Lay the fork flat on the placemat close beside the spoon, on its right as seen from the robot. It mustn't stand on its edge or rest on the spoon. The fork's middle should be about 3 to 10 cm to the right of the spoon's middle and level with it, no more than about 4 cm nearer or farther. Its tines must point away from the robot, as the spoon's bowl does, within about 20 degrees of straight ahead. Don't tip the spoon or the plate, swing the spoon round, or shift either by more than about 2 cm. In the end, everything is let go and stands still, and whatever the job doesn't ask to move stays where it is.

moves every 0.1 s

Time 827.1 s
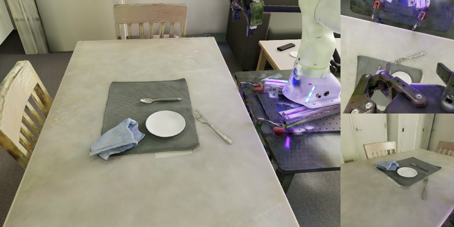C540 R552588448510599512526509404088e658506480

R497508499500505500500
R495517497499510501500
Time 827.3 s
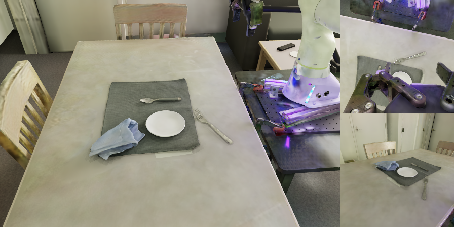C540 R552588448511599512525509403088e658505480

R490531495498519502500
R487543493497525503500
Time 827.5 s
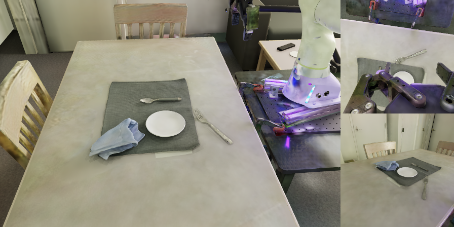C540 R551592447510599510516508402088e656505479

R485556492497533503492
R483563491497538504492
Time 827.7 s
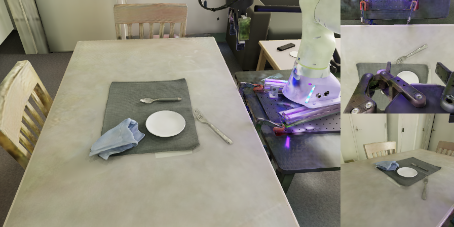C540 R548600446510599507500507400083e653504477

R482568490498541504488
R482570490498542504494
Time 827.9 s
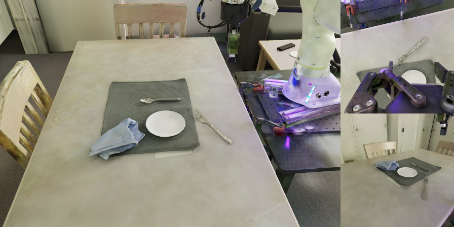C540 R545610444508600504479505402076e648502475

R482570491499542504489
R483570491499543504494
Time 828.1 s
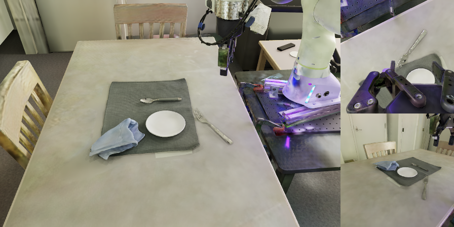C540 R542620443506600502459504409070e642501472

R484568492499542505490
R485567492499541505495
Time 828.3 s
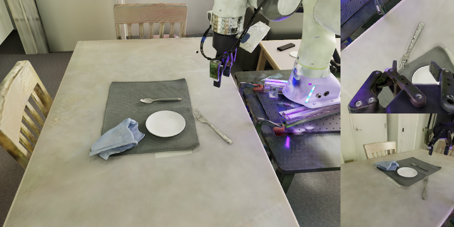C540 R540630442503600501441503419064e634500470

R488560493499536504493
R490554494500532503500
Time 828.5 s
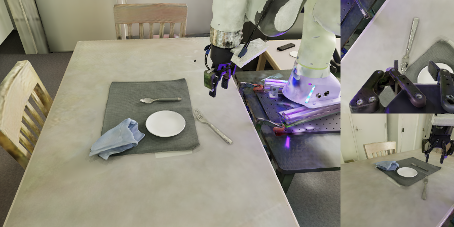C540 R538639440501600500427501432061e626500469

R492542497500521501500
R494533499500512501500
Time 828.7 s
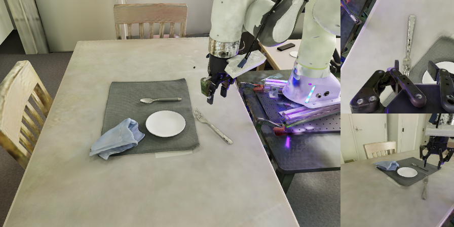C540 R538646440501600500420500440060e618500468

R495520500500506500500
R496510500500503501500
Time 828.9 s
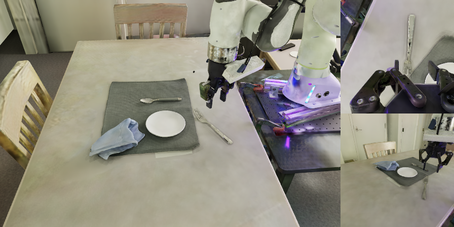C540 R538649440501600499419501442060e614501468

R496503500
R496499500
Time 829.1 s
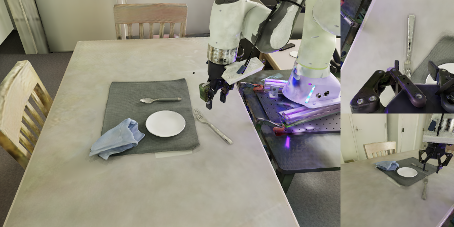C540 R537650440501600499418500442060e613501468

R496498501
R497498501
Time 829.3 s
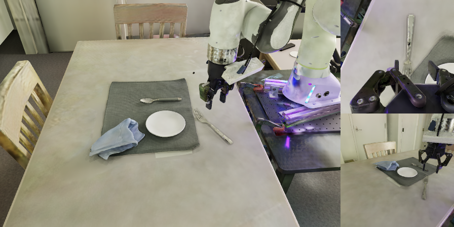C540 R537650440501600499418500442060e613501468

R497498501
R498499501
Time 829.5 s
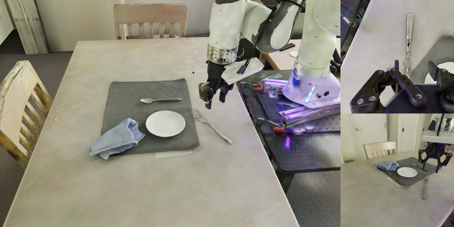C540 R537650440500600499418500443060e613501468

hold
hold
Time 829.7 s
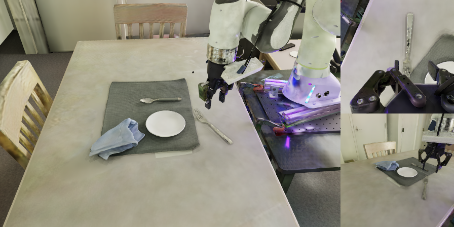C540 R537650440500600500418500443060e613501468

hold
hold
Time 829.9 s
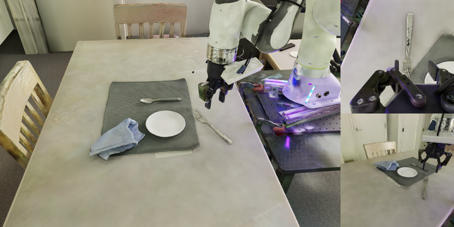C540 R537650440500600500418500443060e613501468

R502510496500500500486
R503520493500501500486
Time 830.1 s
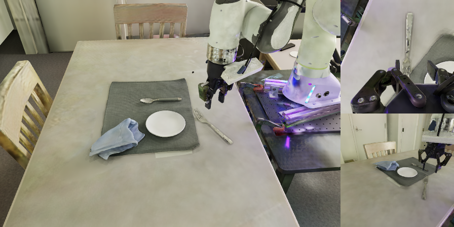C540 R536650440499600500418499443051e612501468

R506535490500501499475
R508546489500501498485
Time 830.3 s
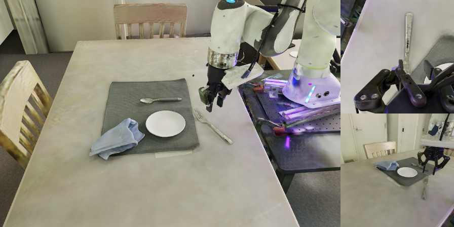C540 R537654438498600501418499443040e608502469

R507549491499501498485
R505547493498501498495
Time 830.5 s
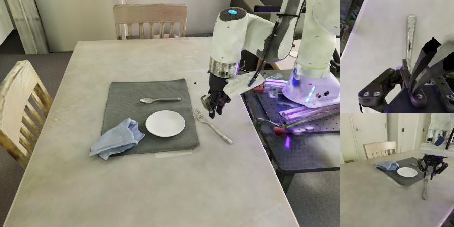C540 R538660437498600502418499443030e601504470

R502539495498501497500
R500533495
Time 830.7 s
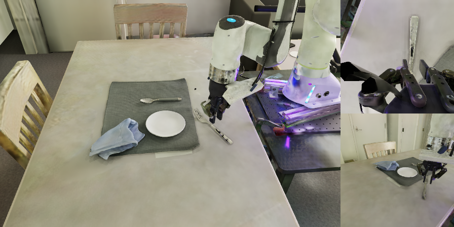C540 R539665437499600501418500443030e594507471

R499526495
R499521495
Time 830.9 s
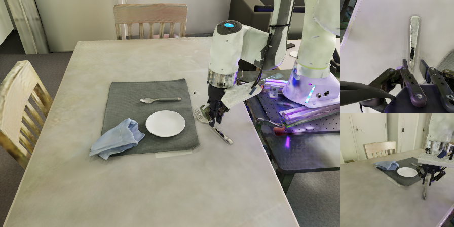C540 R538669437500600500418500443030e590508471

R499517497
R500515498
